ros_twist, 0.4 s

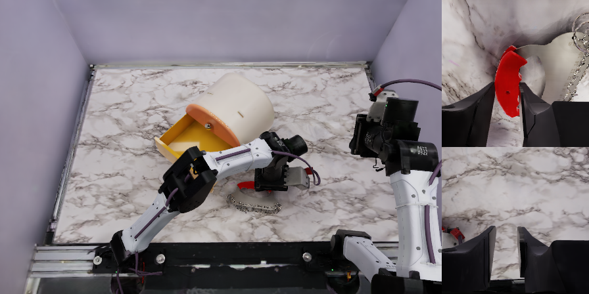R 250 -329 249, 69 -5 -72, -7 -100 0, 26. L 227 -93 23, -3 -13 -99, -99 13 1, 30. Camera -164 38 965, 49 0 -87, -1 -100 0

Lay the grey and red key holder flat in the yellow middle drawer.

right_twist: {linear: {x: 0.000, y: 0.000, z: 0.000}, angular: {x: 0.00, y: 0.00, z: 0.00}}
right_gripper: {position: 0.026}
left_twist: {linear: {x: -0.013, y: -0.012, z: 0.053}, angular: {x: 0.00, y: 0.00, z: 0.00}}
left_gripper: {position: 0.000}
